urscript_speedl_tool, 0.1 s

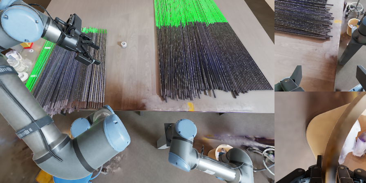R 854 1553 -75, 20 93 32, 49 -38 78, 19. L -185 447 421, 63 77 11, 17 0 -99, 87. Camera 1789, -2 89 46, 100 2 0

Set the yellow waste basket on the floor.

speedl(in_tool([-0.004, -0.004, 0.013, 0.00, 0.00, 0.00]), a=5) # right
rq_move(255) # right
speedl(in_tool([0.000, 0.000, 0.000, 0.00, 0.00, 0.00]), a=5) # left
rq_move(1) # left
